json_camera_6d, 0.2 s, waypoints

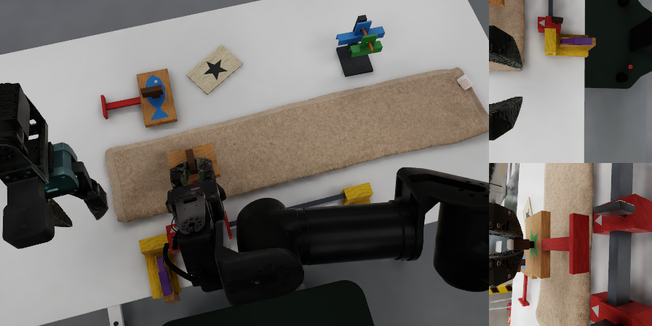R -97 0 814, -16 -47 87, -97 25 -4, 14. L -265 90 726, 6 55 83, -97 24 -9, 41. Camera 856, 0 -34 -94
{"right": {"position": [-0.097, 0.000, 0.814], "rotation": [0.197, 0.846, 0.495, -0.968, 0.248, -0.039], "gripper": 0.014}, "left": {"position": [-0.265, 0.090, 0.726], "rotation": [0.249, 0.802, -0.544, -0.967, 0.239, -0.091], "gripper": 0.041}}

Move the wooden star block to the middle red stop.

{"right": {"position": [-0.064, -0.011, 0.816], "rotation": [0.194, 0.845, 0.498, -0.969, 0.245, -0.037], "gripper": 0.000}, "left": {"position": [-0.266, 0.090, 0.726], "rotation": [0.250, 0.801, -0.544, -0.967, 0.240, -0.091], "gripper": 0.042}}
